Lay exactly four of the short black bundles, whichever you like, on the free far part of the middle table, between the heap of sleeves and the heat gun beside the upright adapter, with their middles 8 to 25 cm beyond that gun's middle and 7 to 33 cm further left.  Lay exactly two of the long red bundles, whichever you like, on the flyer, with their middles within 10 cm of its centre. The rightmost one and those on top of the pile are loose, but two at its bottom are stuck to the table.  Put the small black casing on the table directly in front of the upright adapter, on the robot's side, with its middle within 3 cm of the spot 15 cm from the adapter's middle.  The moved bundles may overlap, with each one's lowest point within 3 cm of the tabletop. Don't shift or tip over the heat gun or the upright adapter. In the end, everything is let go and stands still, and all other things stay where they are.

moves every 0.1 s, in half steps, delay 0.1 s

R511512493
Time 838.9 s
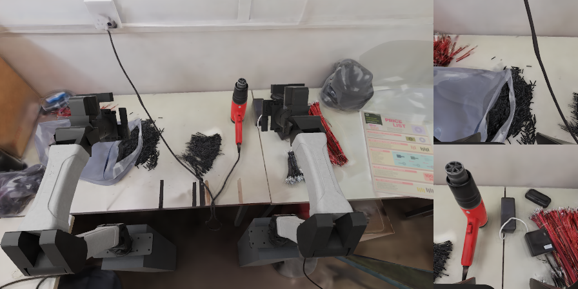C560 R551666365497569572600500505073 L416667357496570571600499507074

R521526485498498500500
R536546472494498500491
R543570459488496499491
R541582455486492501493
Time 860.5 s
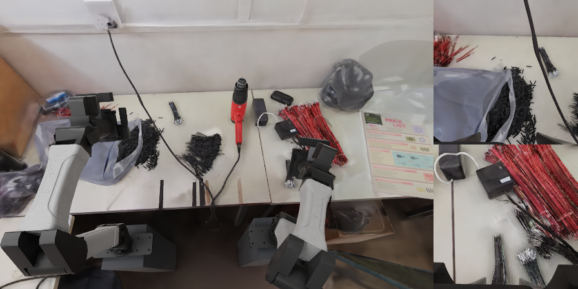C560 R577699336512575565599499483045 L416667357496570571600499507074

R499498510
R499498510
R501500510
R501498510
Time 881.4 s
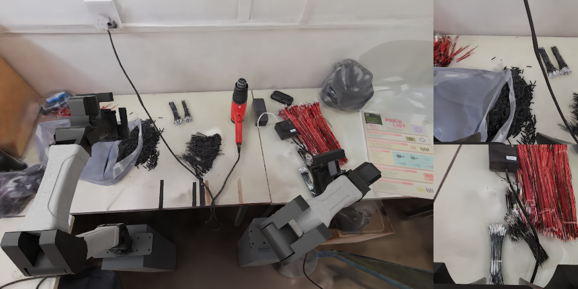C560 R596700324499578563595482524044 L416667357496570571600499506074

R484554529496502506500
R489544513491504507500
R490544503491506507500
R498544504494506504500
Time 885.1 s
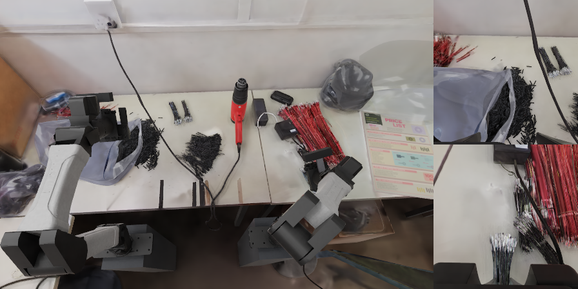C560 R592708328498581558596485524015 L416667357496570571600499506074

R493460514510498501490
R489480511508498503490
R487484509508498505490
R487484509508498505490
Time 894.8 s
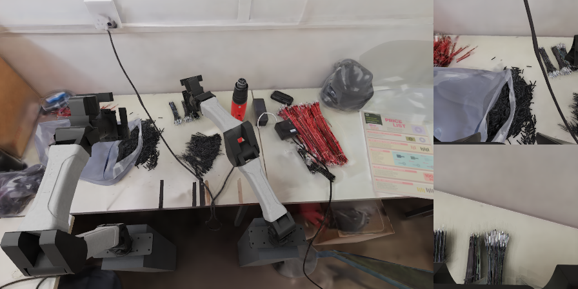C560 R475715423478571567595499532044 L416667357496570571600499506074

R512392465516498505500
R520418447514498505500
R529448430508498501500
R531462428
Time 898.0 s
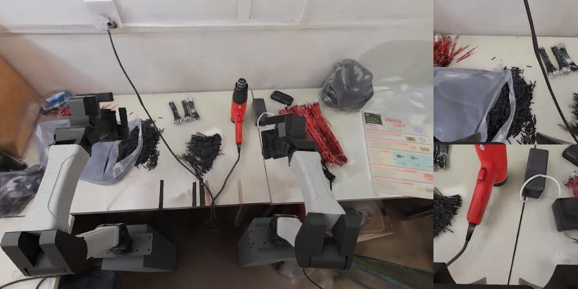C560 R551692350478579558596508525044 L416667357496570571600499506074

R565472494506488506500
R566468500506488506500
R572464509508490505496
R575464511510490503500
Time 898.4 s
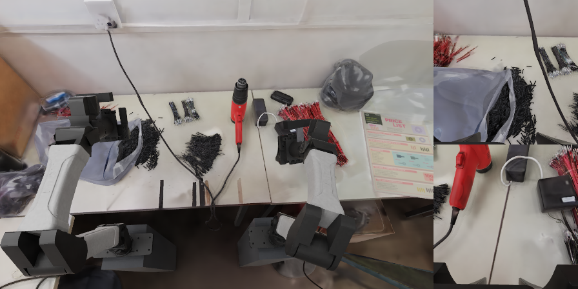C560 R564693344476581553597515522043 L416667357496570571600499506074

R577466511510490503500
R579468511510490501500
R581470511510490501500
R584472510510490499500
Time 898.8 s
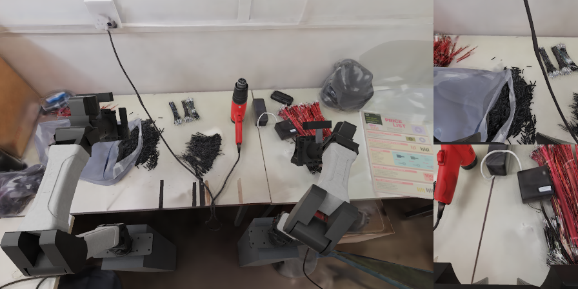C560 R576692341474582552596519519038 L416667357496570571600499506074

R588474510510490497500
R590476510510490497500
R592478510510490497500
R594480508510490495500
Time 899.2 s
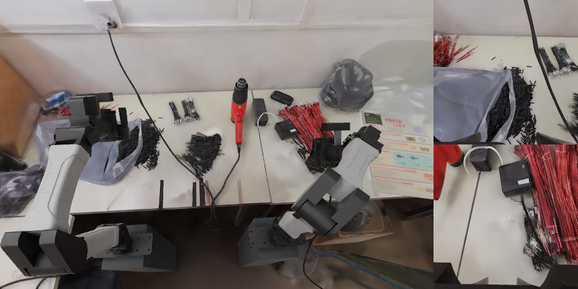C560 R589691339472582550596523517038 L416667357496570571600499506074

R596482508511490493500
R596484506511490493500
R598486506511492493500
R598488506511492493500
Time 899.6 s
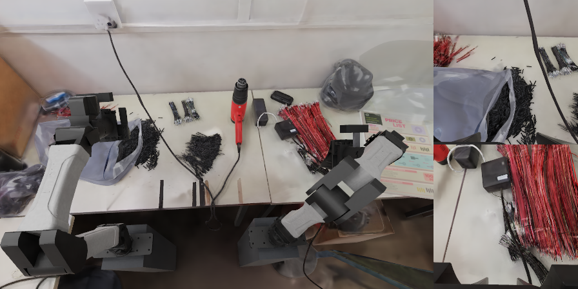C560 R603691337471582550596524517038 L416667357496570571600499506074

R598492506511490493500
R598496504511490493500
R584516506511478493500
R572536507511466493500
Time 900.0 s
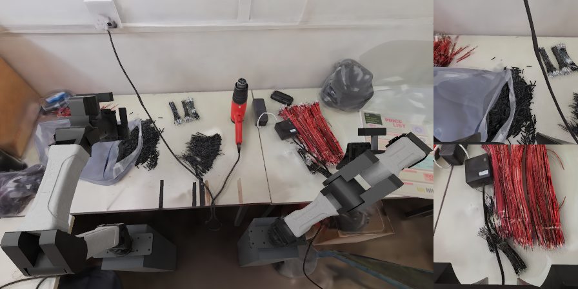C560 R617692335470581550595524518038 L416667357496570571600499506074

R545528511511468493500
R531532514513466491500
R521528513513464491500
R517532513511464491500
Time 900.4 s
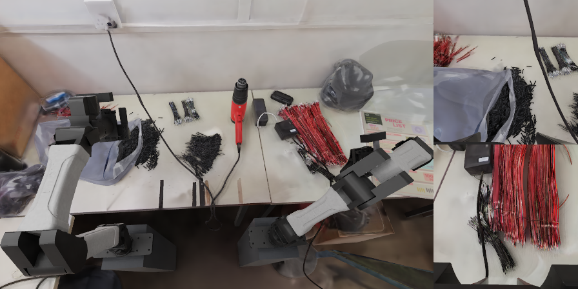C560 R622699334462580546591524532038 L416667357496570571600499506074

R517524513509472493500
R515520513507476492500
R513518513506478494500
R513520511504478494500
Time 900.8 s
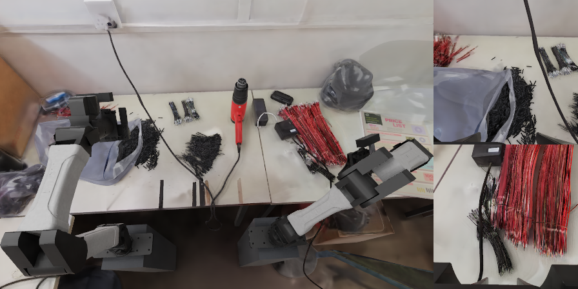C560 R622704334458580543587523544038 L416667357496570571600499506074

R513520511504480494500
R515516511504482494500
R513514513504482494500
R513516513502482494500
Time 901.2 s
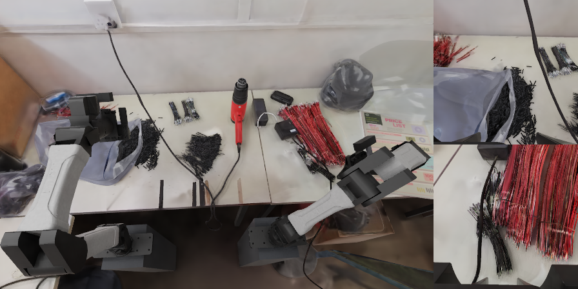C560 R622708333454579541584522550038 L416667357496570571600499506074

R513514513502482494500
R513508515502486494500
R513502515504490494500
R515496515504492494500
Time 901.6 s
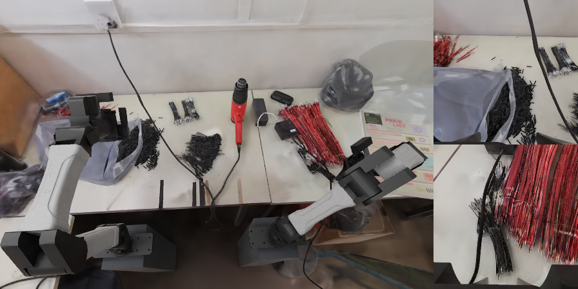C560 R622710333452579538581523554038 L416667357496570571600499506074

R515496515504494496500
R515496515504494496500
R515496515502496496500
R509498513
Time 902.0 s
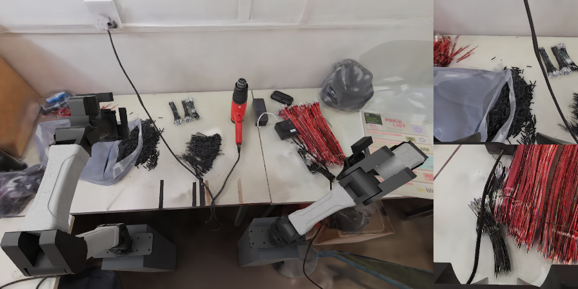C560 R623710334453579538580521556038 L416667357496570571600499506074

R503500508
R502500504
hold
hold
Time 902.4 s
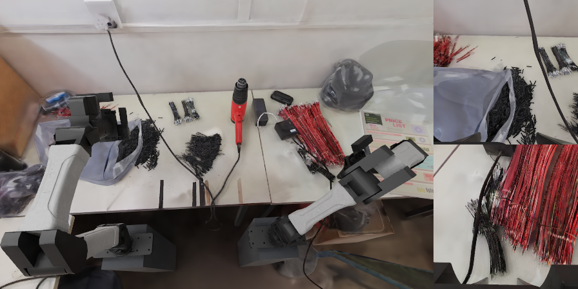C560 R624710335453580538580520557038 L416667357496570571600499506074

hold
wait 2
R490502503506496500500
R480504507514492501500
R469508510520488503500
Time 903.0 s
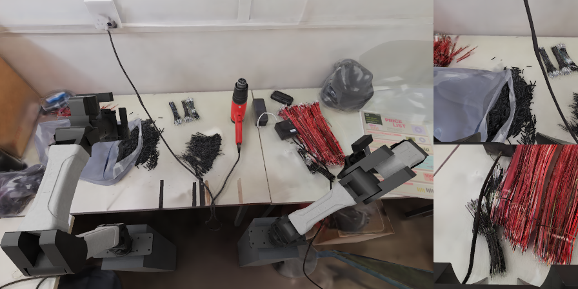C560 R624710335453580538579520558038 L416667357496570571600499506074

R459506513524486506500
R461500517526486504496
R461496519528486502500
R465496520526488500500
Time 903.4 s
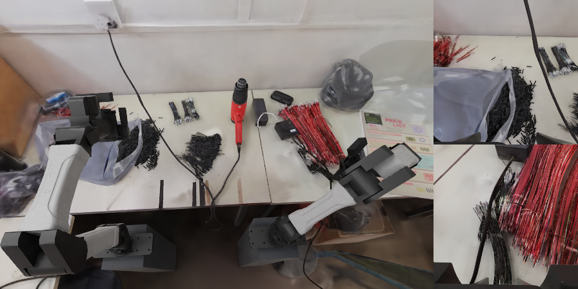C560 R619713336447575540574518564035 L416667357496570571600499506074

R471496518524490500500
R479490515520494497500
R485492511514498497500
R489496509512500497500
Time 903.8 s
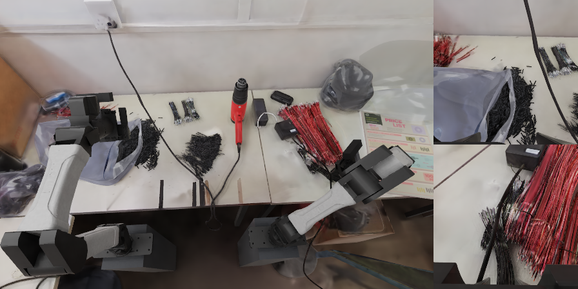C560 R615716337444571543571514569033 L416667357496570571600499506074

R489496507508500497500
R488498505508500499500
R488500503506500498500
R488502503506500500500
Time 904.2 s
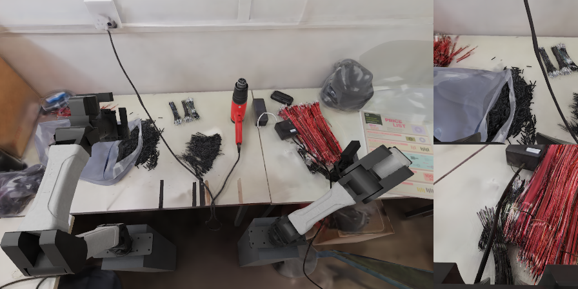C560 R615717338445571544570512570033 L416667357496570571600499506074

R488500503
R488500501
R488500501
R488500501
R488500501
R488500501
R488500501
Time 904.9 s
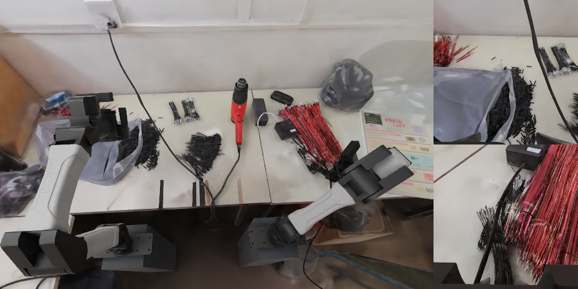C560 R615718338445571544570510570033 L416667357496570571600499506074

R490500501
R490498501
R492500499
R496500500
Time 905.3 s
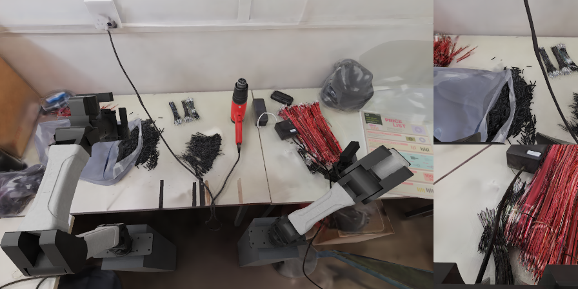C560 R614718339445569546571509570033 L416667357496570571600499506074

hold
hold
hold
R500500498498500498467
R500500498498500498467
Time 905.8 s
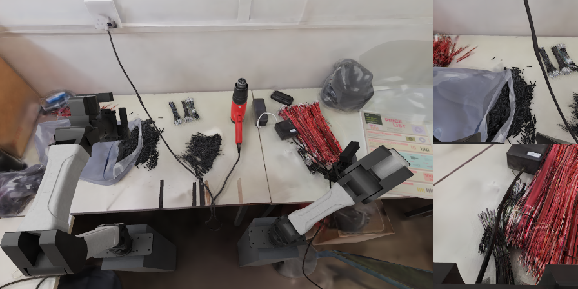C560 R614718339444569547571509570026 L416667357496570571600499506074

R502498498498500498481
R506498496498502498484
R506498496498502498484
R506498496498502498484
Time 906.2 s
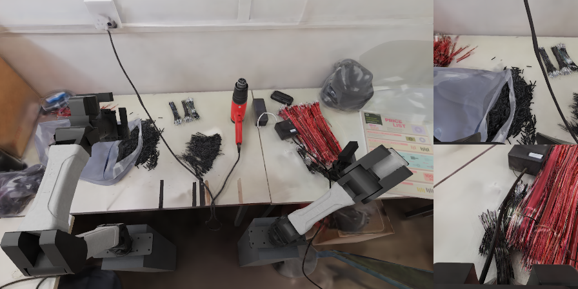C560 R613718339444569546570510570017 L416667357496570571600499506074

R511488489
R517478481
R528478468500504496490
R547480461504506494490
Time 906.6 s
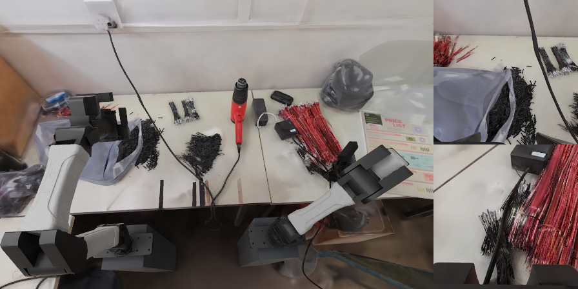C560 R612717337442569544570514570017 L416667357496570571600499506074

R559482456507508490490
R563484456507508490490
R561488458507516490490
R561490458507524492490
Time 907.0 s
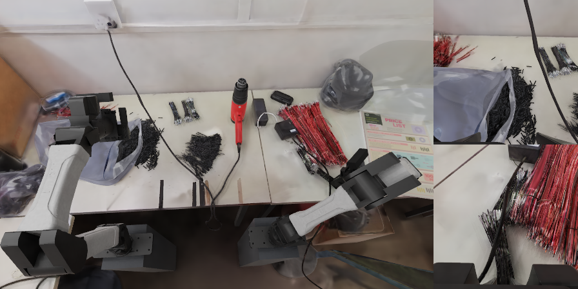C560 R618716329446569547575514565017 L416667357496570571600499506074

R559490462506536494490
R556490468504544494490
R542468477504544498490
R525444484506542502490
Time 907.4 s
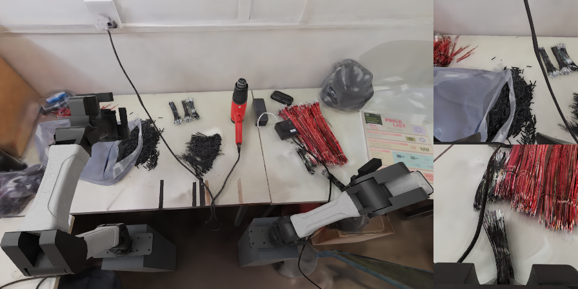C560 R627717322458572556585510552017 L416667357496570571600499506074

R518420497508532501490
R514408505510524499490
R509402509510516497490
R519396511511514493490
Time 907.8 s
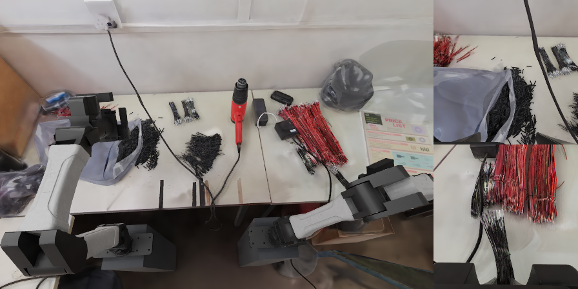C560 R627707320465571561591511539017 L416667357496570571600499506074

R525420510511510491490
R523448510509508493490
R518472507508506497490
R514478505508506497490
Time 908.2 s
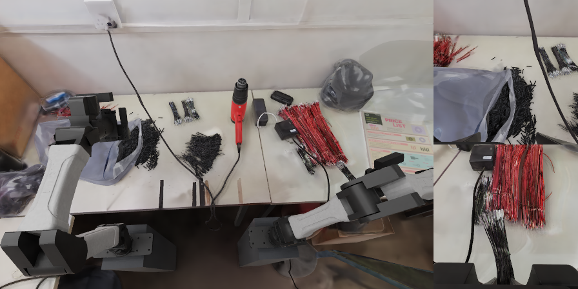C560 R629698320469572563593509536017 L416667357496570571600499506074

R514478505508504497490
R514478505508504497490
R514480505506504496490
R510486505504502496490
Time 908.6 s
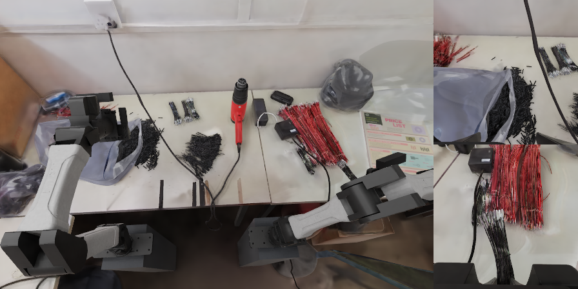C560 R629697321470571564593508535017 L416667357496570571600499506074

R504492502
R502496500
hold
hold
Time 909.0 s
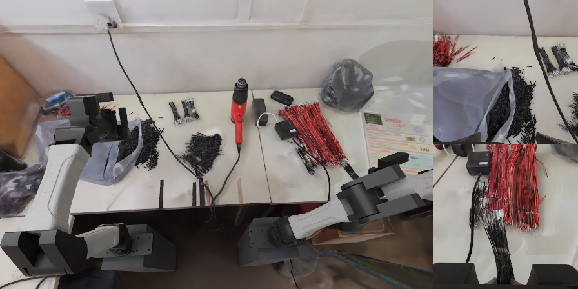C560 R630696321471570566594507534017 L416667357496570571600499506074

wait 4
R486500503
R470498506
R441498514
R417506519498498504490
R402510524496496506490
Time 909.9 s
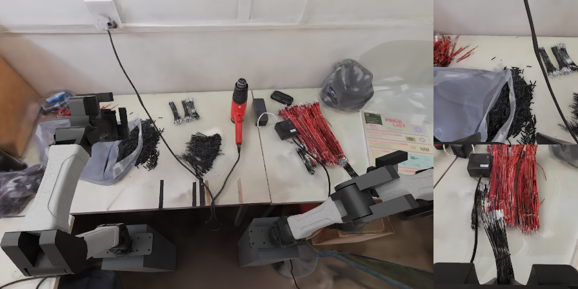C560 R627693321475571566594503533017 L416667357496570571600499506074

R398512525495496508490
R400512523495498508490
R400514519493500510490
R400516519493502510490
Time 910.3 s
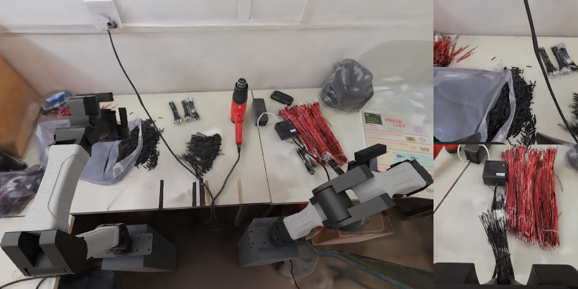C560 R612691326474571566593500536017 L416667357496570571600499506074

R401516517491502509490
R401518513491502511490
R401520511489502511490
R403522510489502511490
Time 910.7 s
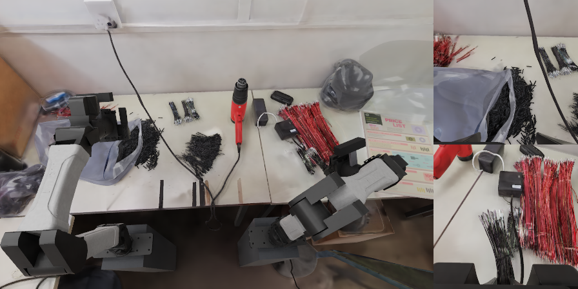C560 R598690330474571566593498538017 L416667357496570571600499506074

R403522510487504511490
R405522510487504509490
R405524508485506509490
R407526506483506511490
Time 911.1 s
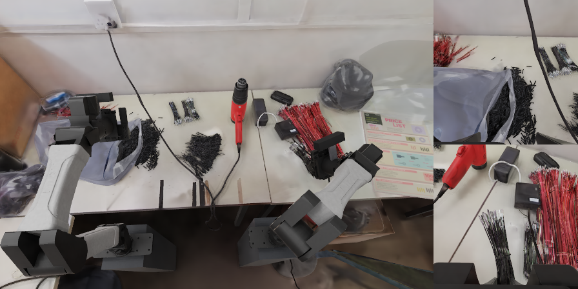C560 R584688335473571566591497541017 L416667357496570571600499506074

R410528502481508511490
R414528502481510509490
R416530502482512507490
R418530503482512507490
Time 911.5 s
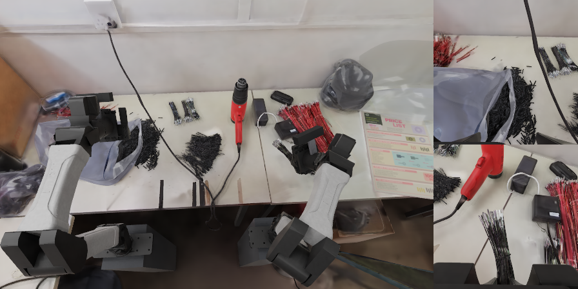C560 R568686338471571564590497543017 L416667357496570571600499506074

R420532503480512507490
R424532503480514505490
R427532505482514503490
R429534507482516501490
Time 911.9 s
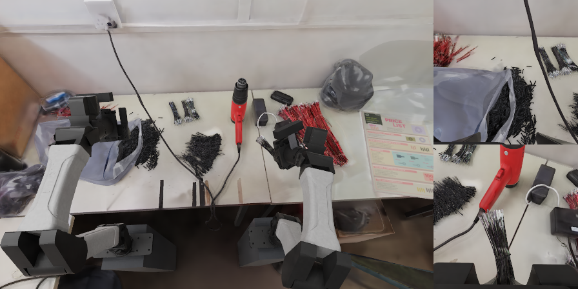C560 R553685342469572562589499545017 L416667357496570571600499506074

R431534511482514499490
R433536516482514497490
R436534522484514495490
R436524530488514495490
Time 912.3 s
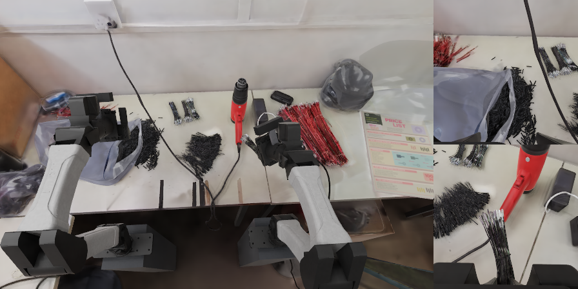C560 R539687344468574559589501546017 L416667357496570571600499506074

R435514540492514493490
R435510548496512494490
R437512550496512494490
R439516550496510496490
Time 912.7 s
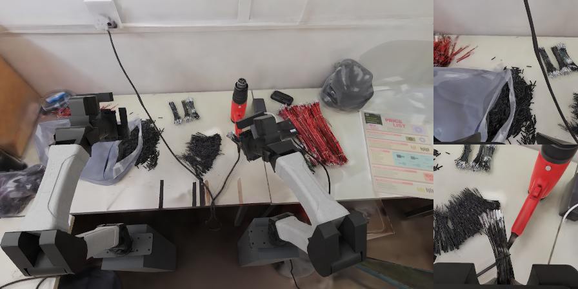C560 R527688350470576557589502545017 L416667357496570571600499506074

R438518554496510496490
R438518558496508494490
R436520560496506494490
R440522564498506496490
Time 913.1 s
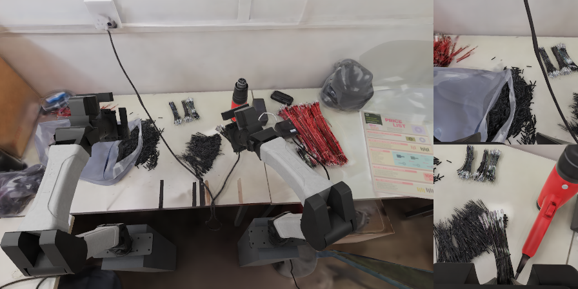C560 R516688358471577557590502544017 L416667357496570571600499506074

R442526566498506496490
R447530569498504496490
R447534571498504494490
R449534571498504494490
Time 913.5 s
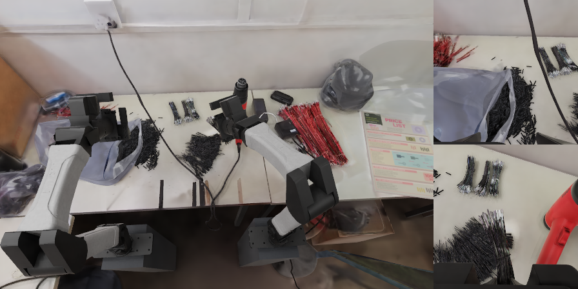C560 R507689369472577557590502543017 L416667357496570571600499506074

R449536571
R451538573
R453540573498504496490
R455542573498506496490
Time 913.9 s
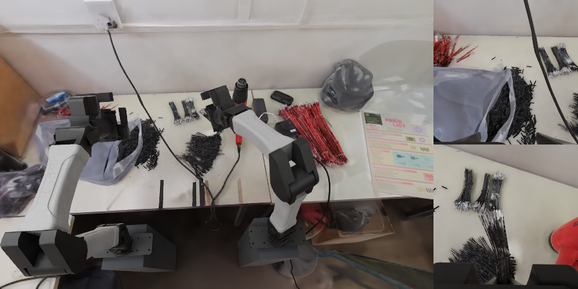C560 R499691381473577558591501542017 L416667357496570571600499506074

R457546571496508496490
R463548574496510494490
R469552574496512494490
R479556577496518494490
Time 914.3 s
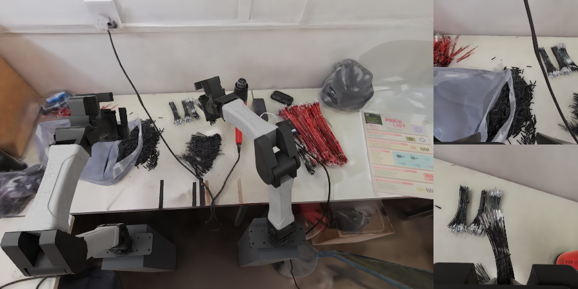C560 R493693395474576559592501538017 L416667357496570571600499506074

R489560577496524494490
R495570574496524496490
R501580572496524496490
R506592561494520494490
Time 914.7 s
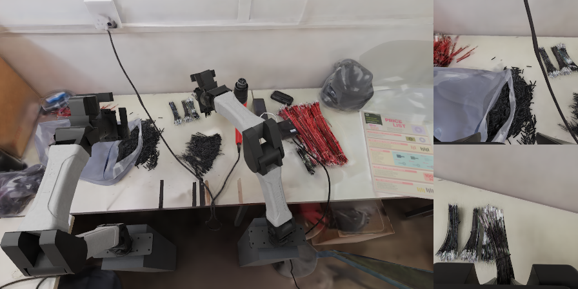C560 R488697407478575562595502531017 L416667357496570571600499506074

R509596547493516491490
R506592530493510491490
R505574516492508493490
R503568512494506494490
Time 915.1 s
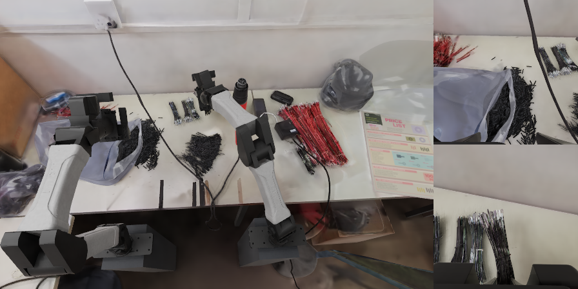C560 R488705414483576563597501525017 L416667357496570571600499506074

R503562514494504496490
R505566512494504494490
R505568510494504494490
R505570508494504494490
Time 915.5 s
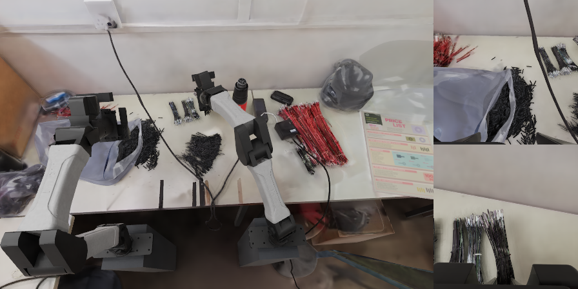C560 R488708416484576562597501524017 L416667357496570571600499506074

R503566508494502494490
R503562510494502496490
R503562510496502496490
R506558506496502496528
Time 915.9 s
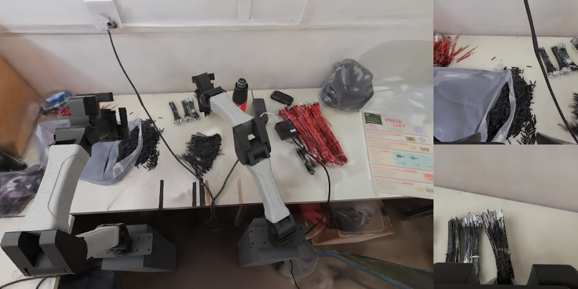C560 R488711417484577562597501524017 L416667357496570571600499506074

R504556502494502494528
R504554498492502493525
R504554496492502493500
R506556494492502493500
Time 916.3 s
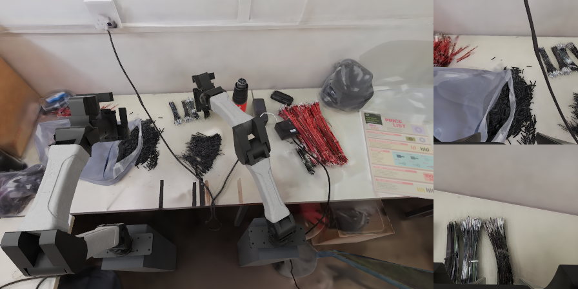C560 R488711419484576563597501523045 L416667357496570571600499506074

R506558494492502493500
R506552494492502493500
R504534496496502496500
R502512500
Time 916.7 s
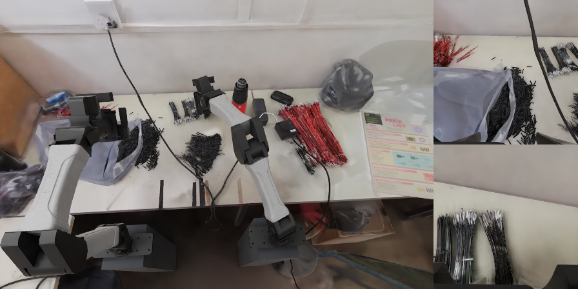C560 R488718418486578560597500523044 L416667357496570571600499506074

hold
hold
hold
R500500496
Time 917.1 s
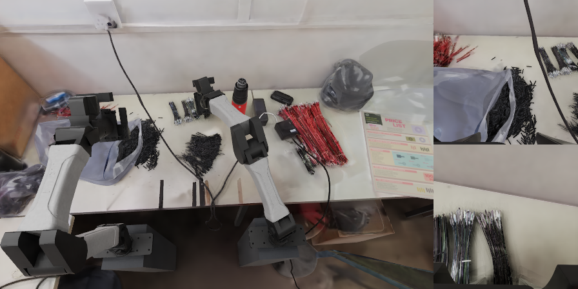C560 R488718419486578561597499522044 L416667357496570571600499506074

R498500494
R498502494
R498502494
R498498496
